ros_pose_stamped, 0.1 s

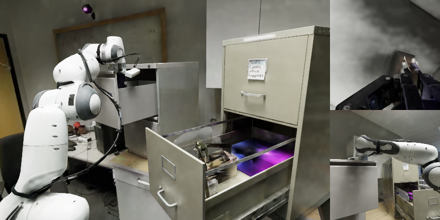R 591 259 477, 11 8 -99, -93 -34 -12, 4. Camera -190 -546 674, 81 53 -23, 54 -84 -4
pose: {position: {x: 0.5914, y: 0.2594, z: 0.4773}, orientation: {x: -0.817, y: 0.573, z: -0.021, w: 0.062}}
gripper: {position: 0.0043}

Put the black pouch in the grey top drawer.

pose: {position: {x: 0.5918, y: 0.2587, z: 0.4697}, orientation: {x: -0.828, y: 0.558, z: -0.026, w: 0.044}}
gripper: {position: 0.0001}
